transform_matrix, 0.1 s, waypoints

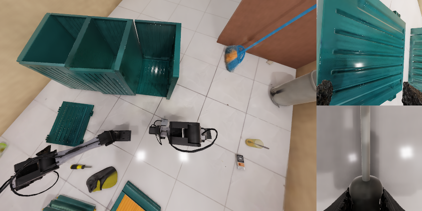R 40 -46 23, 8 -2 -100, -23 -97 0, 28. L -85 817 128, 76 33 -56, 61 -6 79, 69. Camera 27 -14 892, 27 0 -96, -2 -100 -1
right matrix: 0.970 -0.227 0.082 0.040 -0.226 -0.974 -0.020 -0.046 0.085 0.001 -0.996 0.023; gripper: 0.028
left matrix: -0.228 0.606 0.762 -0.085 0.941 -0.062 0.332 0.817 0.249 0.793 -0.556 0.128; gripper: 0.069

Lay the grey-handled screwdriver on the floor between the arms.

right matrix: 0.970 -0.227 0.081 0.039 -0.226 -0.974 -0.024 -0.047 0.084 0.005 -0.996 0.035; gripper: 0.023
left matrix: -0.227 0.607 0.762 -0.085 0.942 -0.063 0.331 0.817 0.249 0.792 -0.557 0.127
